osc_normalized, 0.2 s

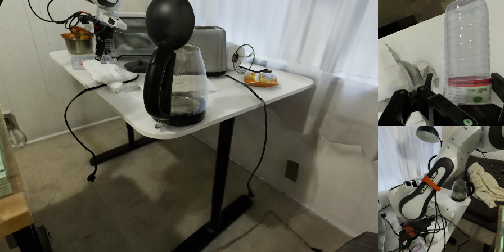R 453 394 29, -33 9 -94, 36 93 -3, 82. Camera 117 -645 273, 57 67 -47, 77 -63 3

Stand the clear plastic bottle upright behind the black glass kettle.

[0.009, -0.006, -0.005, 0.006, 0.007, -0.003, -0.87]
